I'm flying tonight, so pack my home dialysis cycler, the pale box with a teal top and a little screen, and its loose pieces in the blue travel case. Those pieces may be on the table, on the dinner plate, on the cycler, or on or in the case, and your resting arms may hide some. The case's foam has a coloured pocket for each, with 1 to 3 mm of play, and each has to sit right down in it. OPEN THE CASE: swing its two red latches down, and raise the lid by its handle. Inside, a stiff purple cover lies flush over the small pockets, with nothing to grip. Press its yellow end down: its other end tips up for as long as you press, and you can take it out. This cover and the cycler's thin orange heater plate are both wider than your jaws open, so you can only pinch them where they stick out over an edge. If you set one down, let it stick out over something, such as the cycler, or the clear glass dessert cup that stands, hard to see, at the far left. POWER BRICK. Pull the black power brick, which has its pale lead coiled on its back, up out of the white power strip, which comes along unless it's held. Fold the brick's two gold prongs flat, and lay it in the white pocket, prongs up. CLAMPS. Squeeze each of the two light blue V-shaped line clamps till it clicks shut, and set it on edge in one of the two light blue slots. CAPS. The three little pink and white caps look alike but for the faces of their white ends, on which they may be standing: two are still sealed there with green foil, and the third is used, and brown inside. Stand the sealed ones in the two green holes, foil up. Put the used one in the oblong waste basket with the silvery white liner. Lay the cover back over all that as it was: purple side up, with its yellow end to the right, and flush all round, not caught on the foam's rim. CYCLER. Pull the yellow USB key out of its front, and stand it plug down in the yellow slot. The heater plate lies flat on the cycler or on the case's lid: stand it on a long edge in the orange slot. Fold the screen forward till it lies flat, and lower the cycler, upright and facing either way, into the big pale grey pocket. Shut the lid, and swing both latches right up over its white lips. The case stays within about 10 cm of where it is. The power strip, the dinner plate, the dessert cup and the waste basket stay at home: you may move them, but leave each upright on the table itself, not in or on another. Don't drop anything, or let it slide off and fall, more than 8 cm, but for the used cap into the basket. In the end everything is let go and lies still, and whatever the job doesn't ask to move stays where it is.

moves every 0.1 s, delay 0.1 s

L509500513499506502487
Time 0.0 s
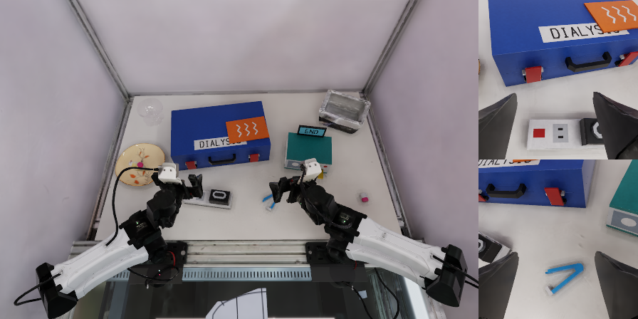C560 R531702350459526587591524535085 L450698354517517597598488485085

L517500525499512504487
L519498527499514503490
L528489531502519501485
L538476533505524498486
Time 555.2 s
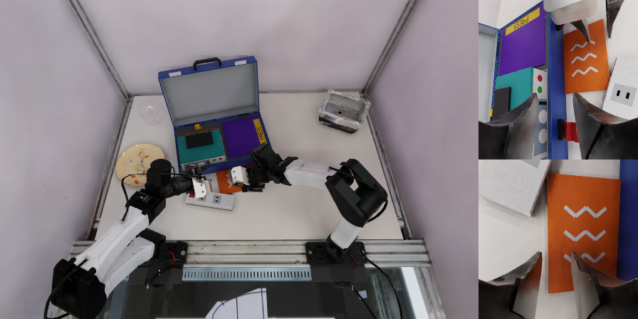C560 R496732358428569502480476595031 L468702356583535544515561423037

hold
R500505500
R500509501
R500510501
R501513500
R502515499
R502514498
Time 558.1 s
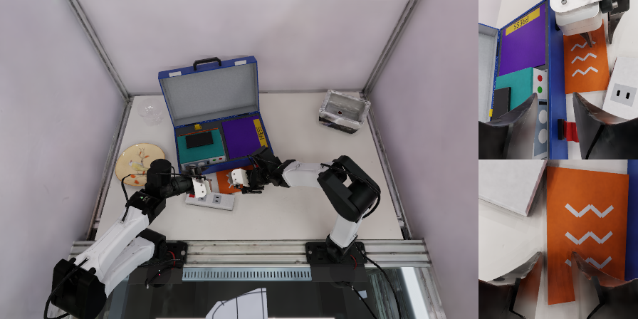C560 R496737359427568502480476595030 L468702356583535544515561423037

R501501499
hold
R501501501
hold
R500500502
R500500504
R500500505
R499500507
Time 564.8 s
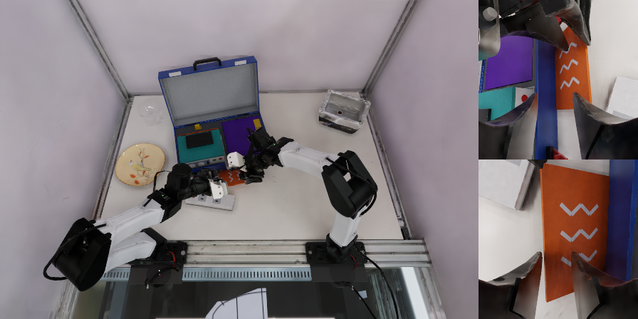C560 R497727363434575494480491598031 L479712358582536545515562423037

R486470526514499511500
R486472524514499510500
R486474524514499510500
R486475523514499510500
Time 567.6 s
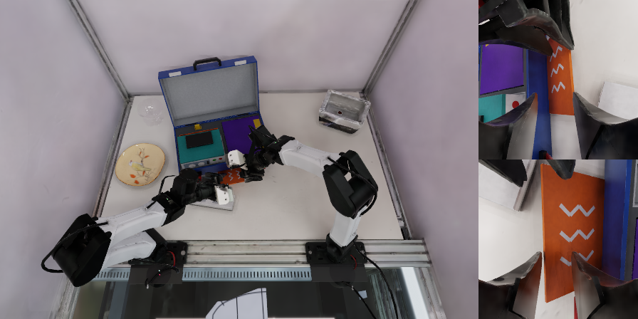C560 R497725364433574493479491597031 L483715355580540545511564424037

L500502507507490504500
L499500508506491502500
L499499507505492501500
L501499505504494499500
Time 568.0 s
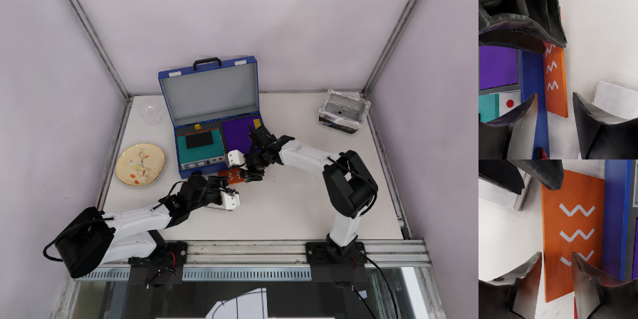C560 R497725364433574493479491597031 L484719354575544550510567427037

L501498505504496498500
L501498506503496498500
L502499505502497497500
L504498504503498497500
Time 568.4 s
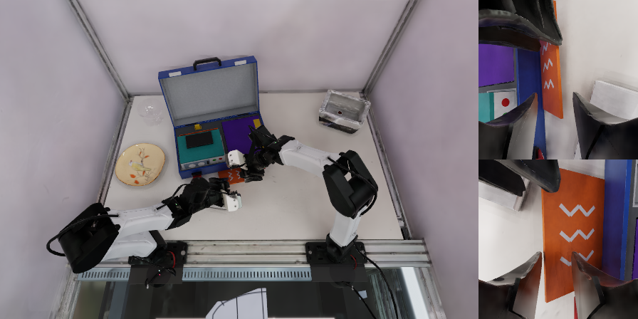C560 R497725364433574493479491597031 L484721354573544552510568428037

L504498503503498497500
L503496503502498497500
L502492504502498497500
L502491505502498496500
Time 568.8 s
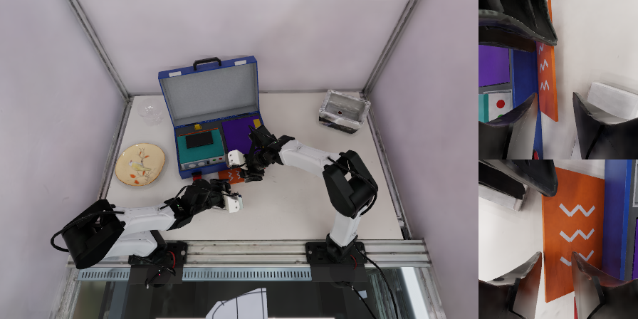C560 R497725364433574493479491597031 L485723354573544553510569428037

L502491504502498497500
L502491504502498497500
L501493504502499497500
L501494503502499498500
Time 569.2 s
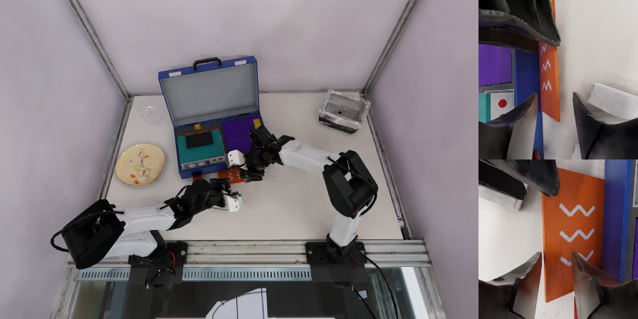C560 R497725364433574493479491597031 L485722354572543554512569428037

L501495502
L501497500
hold
hold
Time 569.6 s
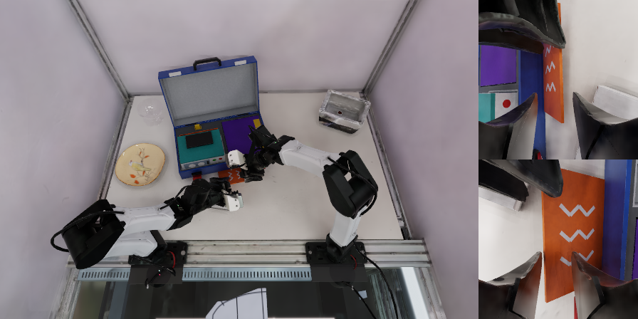C560 R497725364433574493479491597031 L485721355573542555513570429037

hold
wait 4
L501503504
L501505508
L503507510
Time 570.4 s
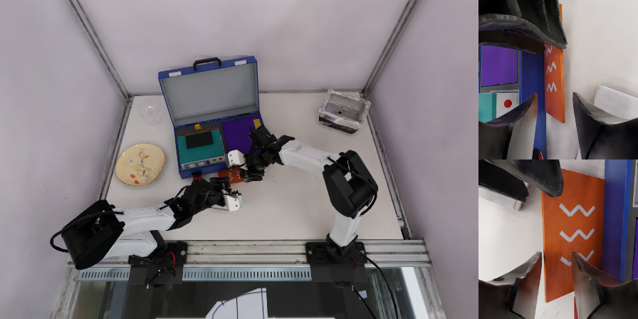C560 R497725364433574493479491597031 L485721355573541555514570430037

L504507512
L506504513
L507501514502501498500
L509499514503502497500
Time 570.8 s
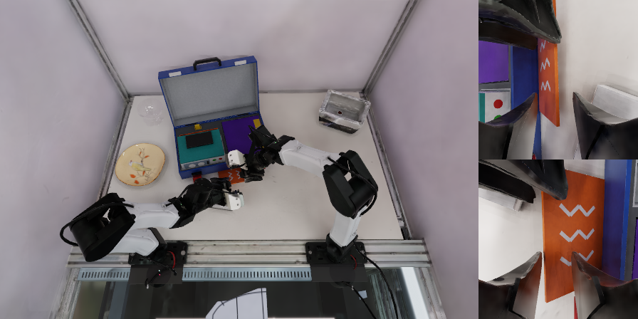C560 R497725364433574493479491597031 L485725357571544555513568428037

L510497514503502497500
L511495515504502497500
L511494515504502497500
L510492513504503497500
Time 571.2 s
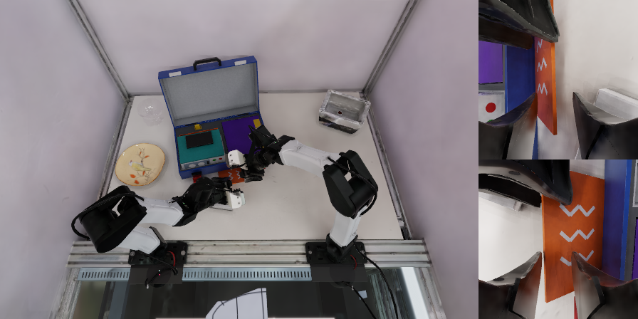C560 R497725364433574493479491597031 L486728359570545555514568428037

L509493513504503498500
L509494513503503498500
L509495511503503498500
L507493511503502498500
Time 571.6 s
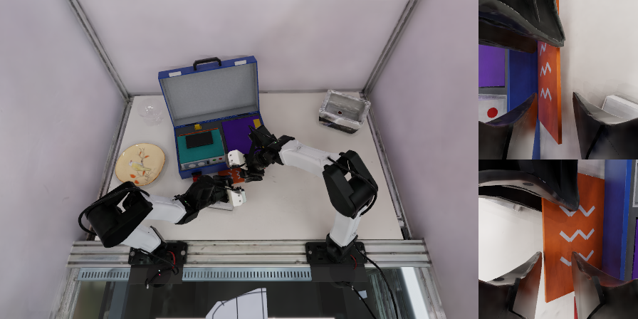C560 R497725364433574493479491597031 L487728361571544555514568428037

L506490510503502498500
L505490509503502499500
L505491508503502499500
L504493506502503499500
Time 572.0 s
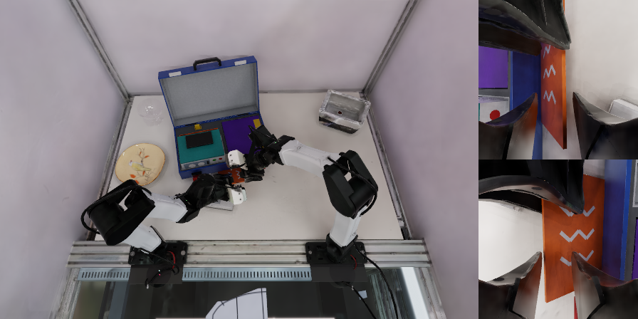C560 R497725364433574493479491597031 L487728362571543556515568429037

L504494506502503500500
L504494506502503500500
L504494505502502500500
L504496504
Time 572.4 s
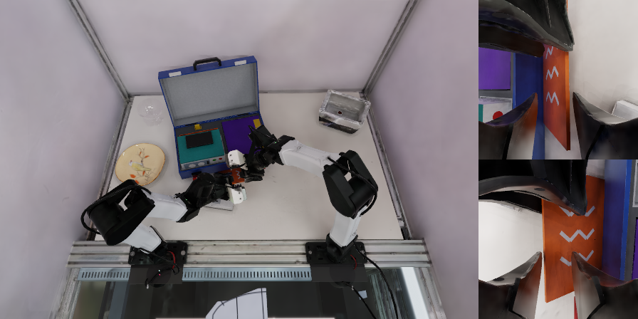C560 R497725364433574493479491597031 L488727363572542556515569429037

L502499502
L501500501
hold
hold
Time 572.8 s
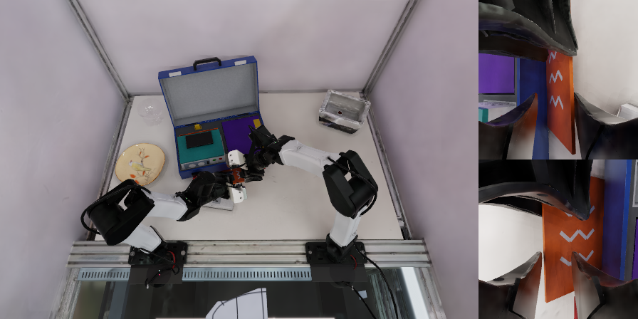C560 R497725364433574493479491597031 L488726363573541555514570430037

hold
R502497499
R504495497
R510489497
R515485496
R522480496 L499502499500500500500
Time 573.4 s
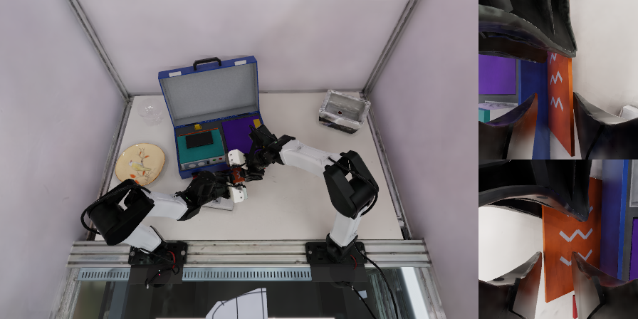C560 R497723365432573495480489597031 L489726364573541555514570430037

R529480492497499498500 L500502498
R532482482493498497500 L500501498502501501500
R530485472489496497500 L500500498
R528488466487495497500 L500499498503500500500
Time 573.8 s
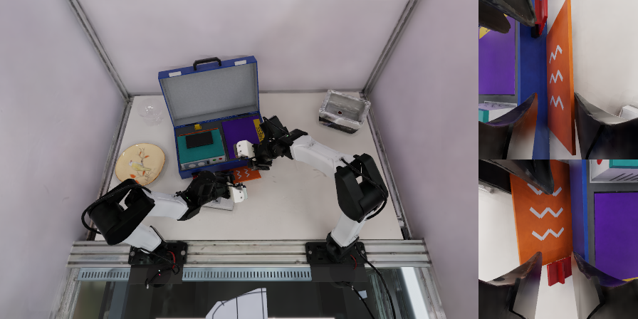C560 R504717373431572506485477596031 L489726364573541555513570430037

R521493464485495497500 L500499498
R517496462484494497500 L500499498504500500493
R513497461483494498500 L500499497504500500493
R513497461483494499500 L499499497504500500495
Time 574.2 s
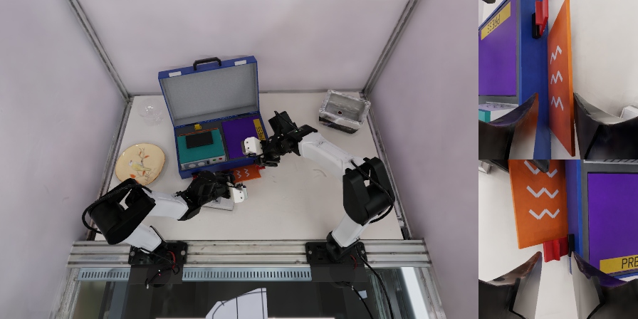C560 R511713375433574507484476596031 L489726364573540555513571431033

R512496462484495500500 L497500497503500501500
R510495461484495501500 L497502496
R507494461484495501500 L498502497502500501500
R506495461483495501500 L499500498
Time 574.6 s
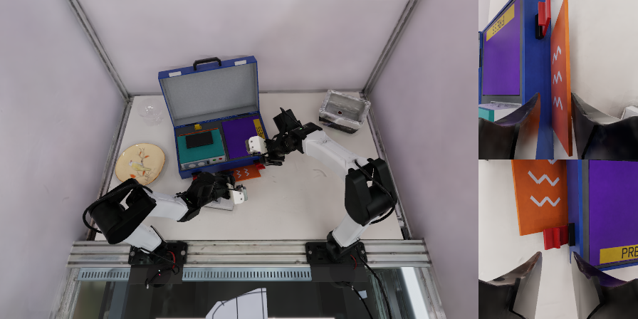C560 R515712375434575508484476596031 L489725364573539556513573433031

R503496461483495502500 L499498499504500501500
R500498461483495502500 L500497500505500501500
R498499460483495502500 L500498500504500501470
R498499460483495502500 L500499500502500501470
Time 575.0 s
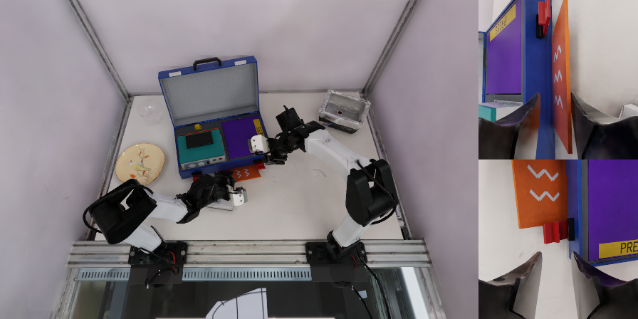C560 R517712375434575507484476596031 L488725363573538558512576436025

R498499460483495502500 L500500501501500500482
R497498460483495502500
R498499463484496502500
R500500468486497501500
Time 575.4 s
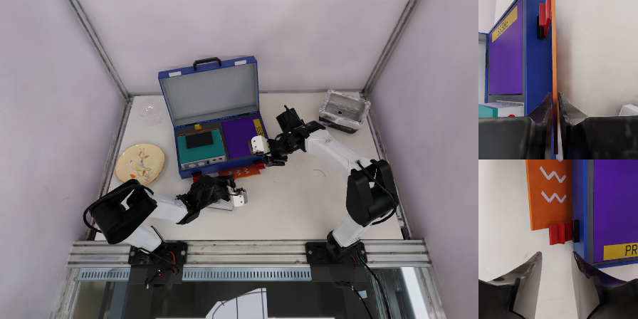C560 R517711373433574504482479596031 L489725363573537558512576436004

R501502474488498500500
R501504479490498499500
R502505484492499498500
R502505490495500498500
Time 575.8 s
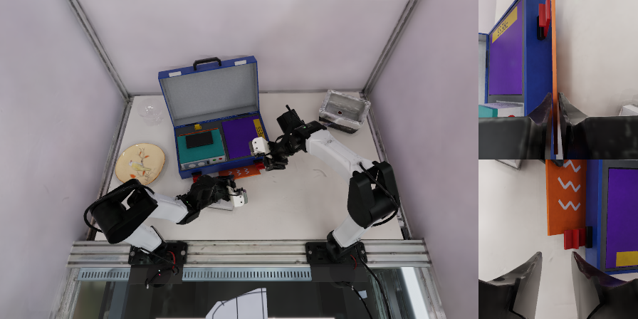C560 R516710368432573497480486597031 L489725363573537558512576437004

R503504495497501498500
R502503499
R502502500
R501502501
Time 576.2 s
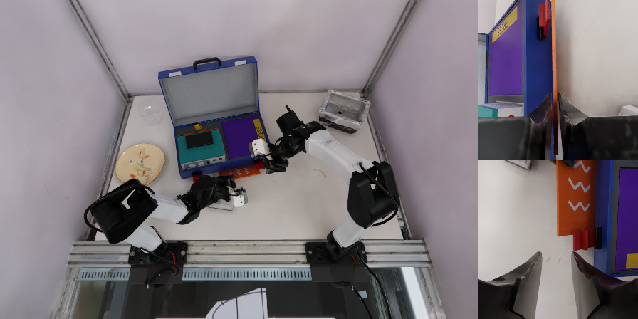C560 R516711365432573494480489597031 L489725363573537558512576437004

R501502501
R501502501
R501502502
R501502502
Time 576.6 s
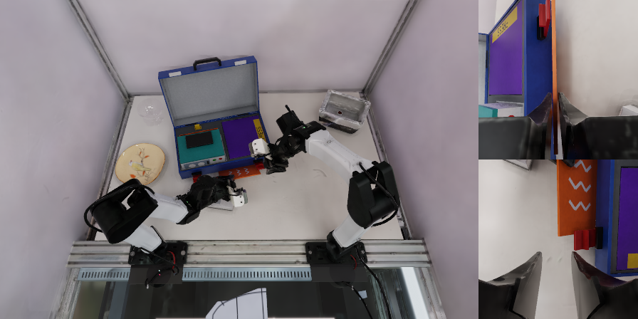C560 R516711365432573494480490598031 L489725363573537558512576437004

R501502502
R501502502
R501502501
R501502501
R503503502497507501500 L495499499
R505505502494514503500 L489498498500499501497
R507506502490520505495 L484496496
R507504501489523506495 L480494495499499500497
R506499505489525508494 L481484492494499499497
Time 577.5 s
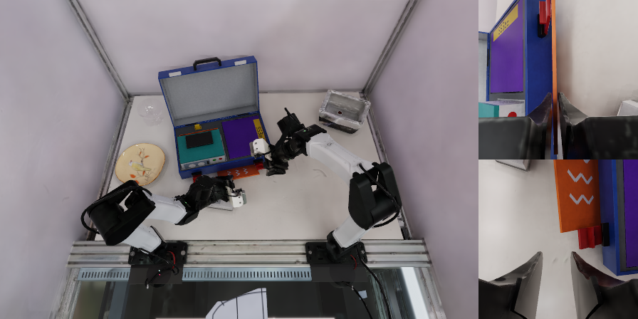C560 R517713365431573497491496600028 L487724363572537558512577437004

R505497505489525509500 L484476490488500498497
R504498504489526510495 L485467491483500497497
R504498504488526511500 L487462493477501496497
R501497504492519509500 L492479493479501498497
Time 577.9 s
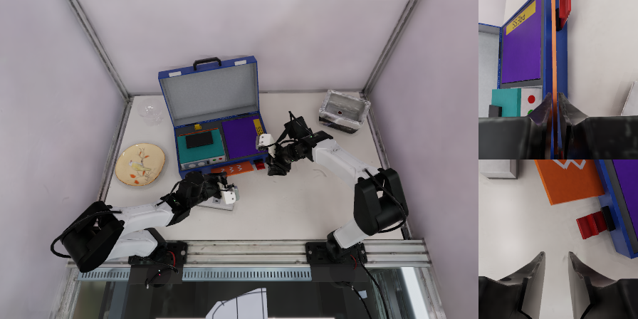C560 R520714365428569507516506599022 L482713362573536558515574435004

R501496506493517508500 L489484494476502499497
R501496506493517508500 L487488492472503500497
R503499504493516507500 L487483495473503499497
R504499504493518507495 L488469497475503495497
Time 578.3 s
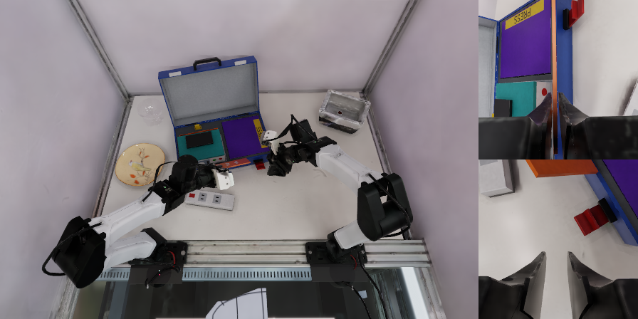C560 R520714365426566515532515594021 L478705365573544553518563424004

R504498505493519507495 L489469493473504494497
R504499506494518507500 L489477491473504495497
R506499507493519507500 L486479496474504496497
R506499508493520507500 L484482500475505496497
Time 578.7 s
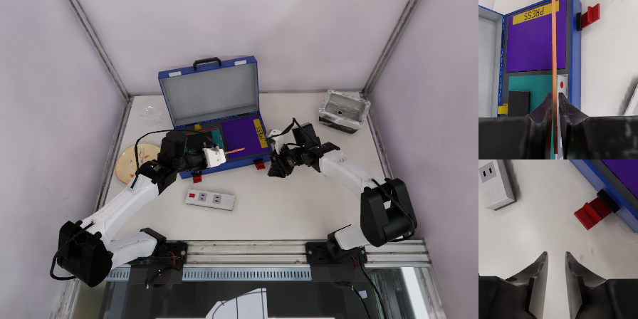C560 R521715365425563521545525586017 L474693370574549547521549415004

R506499508494518505500 L485487499478505496497
R505499508495518505495 L483489505482505496497
R506499508495518505495 L482492506485506496497
R507500508495518505500 L482491511487506495497
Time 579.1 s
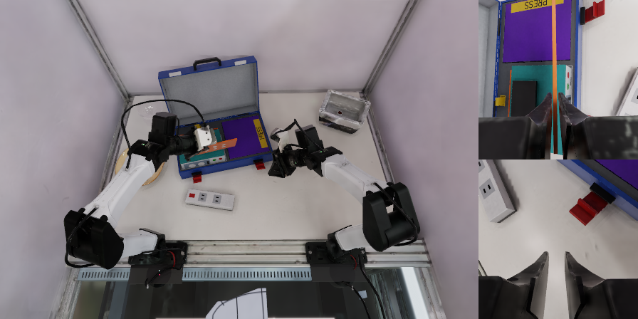C560 R522715365426562528557533575014 L467688376574554539523534409004

R507500508494519506500 L480489516489505495497
R507500509494520506500 L481488516489506495497
R507500508494519506500 L482486515490506494497
R507500508494520506500 L483488517490506494497
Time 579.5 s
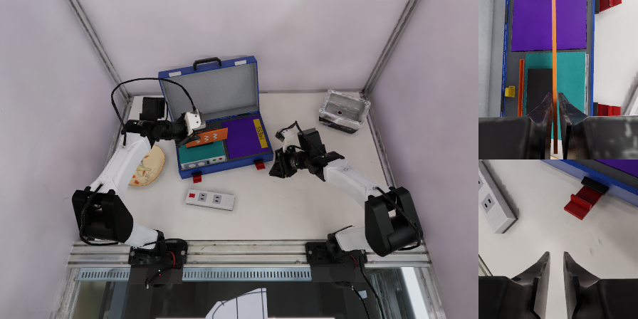C560 R523716365429561535566541562012 L459687387574557536523528407004

R506499508494521506500 L484490516489506494497
R505499508495519505500 L490491509490506494497
R506499509494521506495 L491493511490505493497
R507500509493523506495 L492495512490505493497
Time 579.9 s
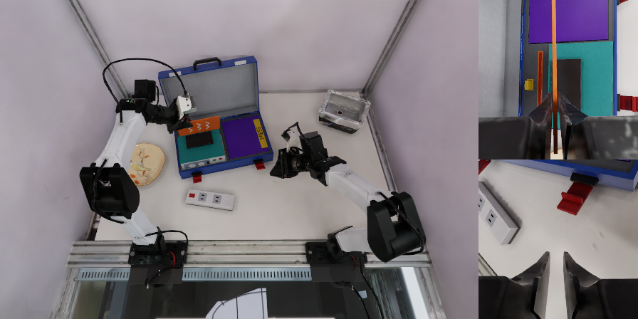C560 R525716365433561542574549546011 L452686399575558532522524405004

R509502508492525507500 L492495520490504492497
R509501508491526507500 L491497523490503492497
R508501509491527508494 L491499520489503492497
R508500509491527508494 L492498517489503491497
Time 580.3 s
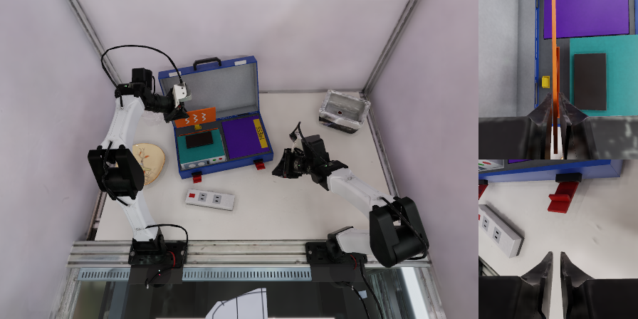C560 R527717365440562550579557524003 L448687411575559529521520404004

R508502508491528508500 L496501506488503488497
R508502507491528508500 L500507495487503485497
R508502508491528508500 L503511486485503483497
R508502508491528507500 L505510487486503482497
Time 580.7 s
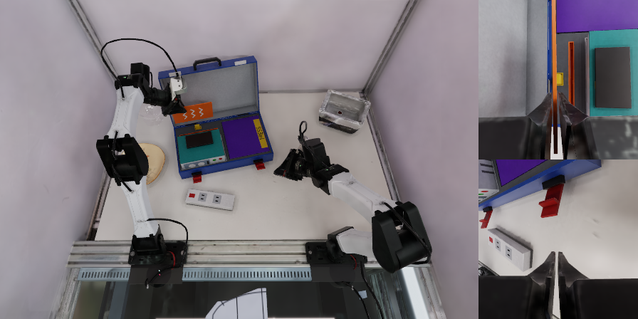C560 R528718365447564556578563502000 L444691420577558527521516404004

R509502508490528507500 L506508488489503484497
R510504506490528507500 L506506488491502486497
R512506504489528507500 L507502487494502488497
R512507503489527506500 L507502486494502489497
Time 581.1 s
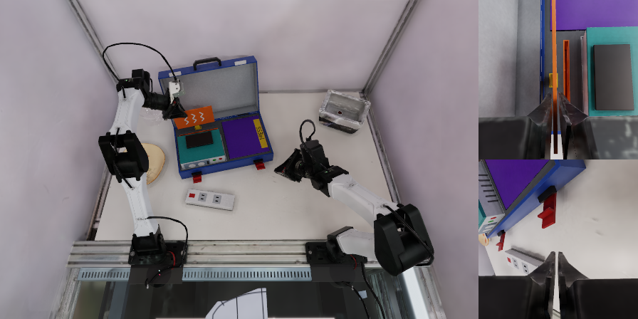C560 R529717367458566562569568474000 L444698420582554521521507402004

R511507502491521504500 L506501487495501490497
R511508502490522503500 L505495488496501491497
R511507502490523504500 L505493489496501491497
R511506502489526505500 L505489489496501491497
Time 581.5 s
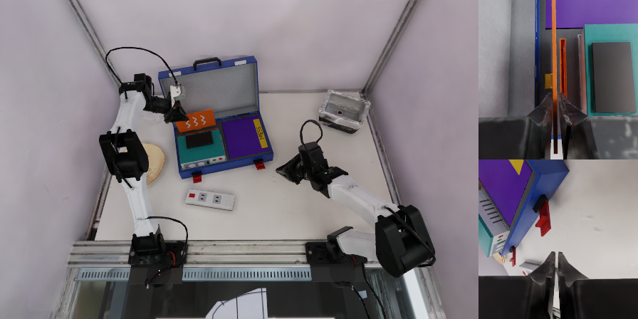C560 R531719367466570563558568455000 L444702419583553520520505402004

R512505504489527505500 L505488489496500491497
R512503505489528505500 L505488489496500491497
R512501506489528505500 L505488488496500492497
R511500508489529506500 L505488487495500492497
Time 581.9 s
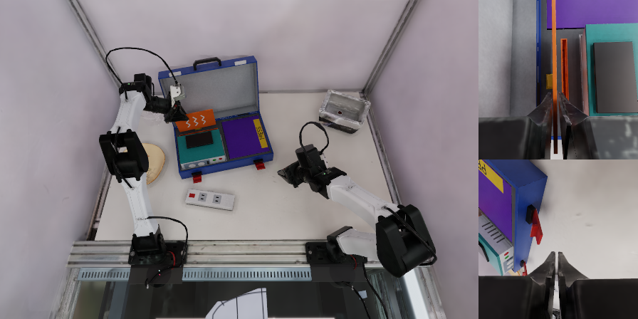C560 R533721365476576560541564435000 L444702419583552520520506402004

R511501508489529506500 L504488488496500492497
R510502506492522503500 L504487489496500493497
R508502505495514500500 L504489490497500495497
R507500505498508499500 L504489493498500497497
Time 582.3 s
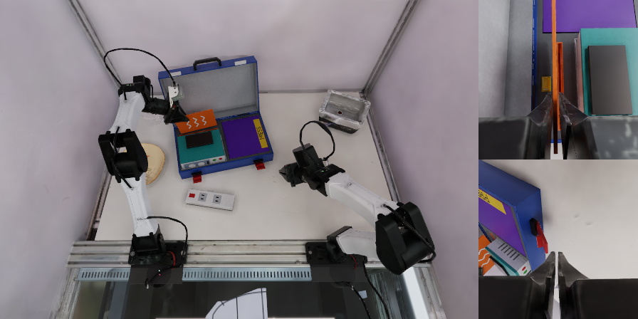C560 R534721366484581557521559422000 L444702418586548519520502402004

R505499506500505498500 L503491495
R504498507501504497500 L501495498
R504498507501503497500
R503498506501502497500 L500503501
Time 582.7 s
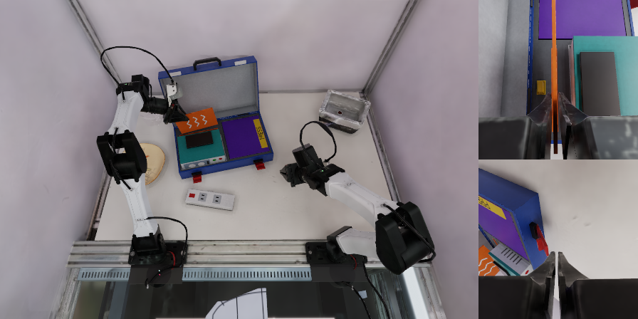C560 R535721366486582556517558420000 L445698416587546518520500402004

R502500503 L500503502
R502501501 L500503502
L500503502
L500503502
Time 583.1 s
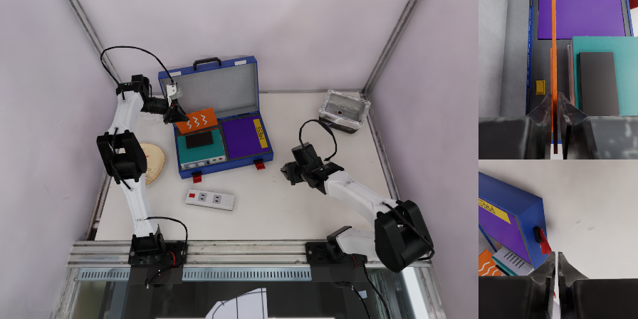C560 R536721367489581557517558420000 L445698416587546518520500402004

L500503502
L500503502
L500503502
L500503502
L499504502
L498505502
L498506502
L498507502
L498510502
L498513502
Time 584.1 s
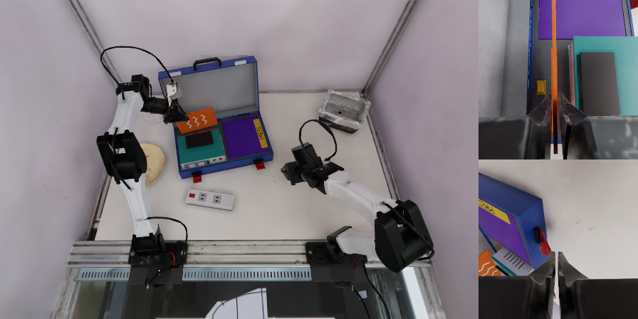C560 R536721367489581557517558420000 L445698416587546518520500402004

L498513501
L498512501
L498509501
L498508501
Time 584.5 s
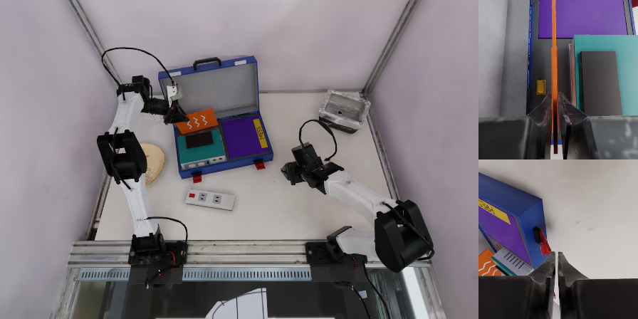C560 R536721367489581557517558420000 L445700416587546518520500402004

L498508501
L498508500
L498507500
L498507500
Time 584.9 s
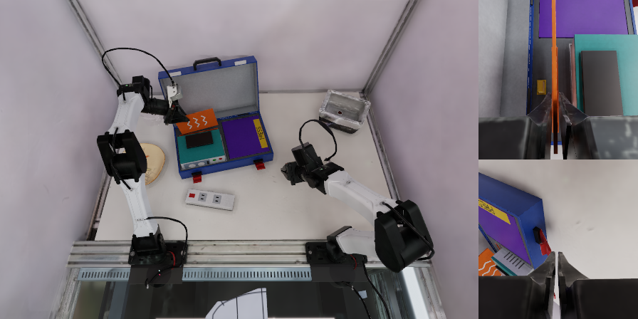C560 R536721367489581557517558420000 L445700416587546518520500402004

L498504501
L498503501
L499503501
L499503501
L499503501
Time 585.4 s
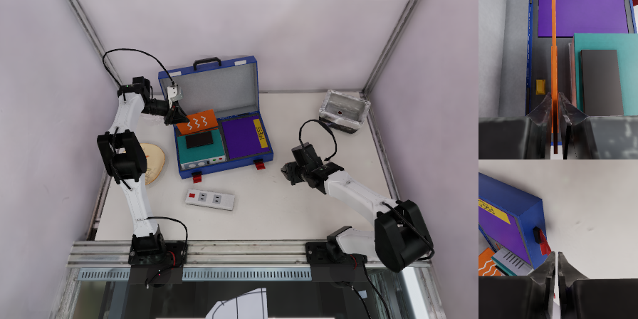C560 R536721367489581557517558420000 L445701416587546518520500402004

L499502500
hold
hold
hold
